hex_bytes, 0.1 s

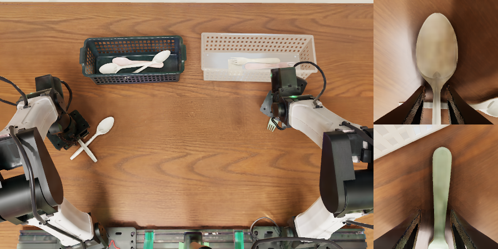R 288 873 351, 21 91 37, 88 -1 -48, 36. L -304 874 252, 1 100 -2, 75 1 66, 27. Camera 888, 1 95 32, 100 -1 0

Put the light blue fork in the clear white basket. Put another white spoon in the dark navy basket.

8027F77FC8008008009868117F67F480780E803B3C
